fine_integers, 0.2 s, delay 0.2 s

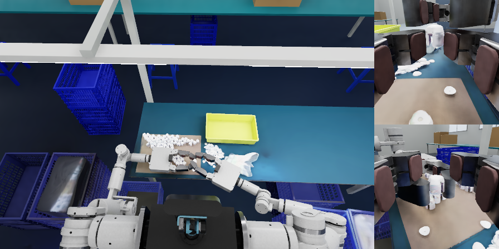R 458 -2 124, 47 88 -2, 88 -47 -5, 45. L 454 -13 87, -3 -100 -1, -100 3 -3, 26. Camera -89 2 1332, 55 3 -83, 4 -100 -1
45771,-190,12410,-15849,-8993,-15121,4526,45354,-1309,8672,11755,-12500,12063,2589

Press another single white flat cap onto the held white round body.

46098,-481,14415,-15896,-9072,-15223,9010,45383,-857,8694,11669,-12531,12072,2602
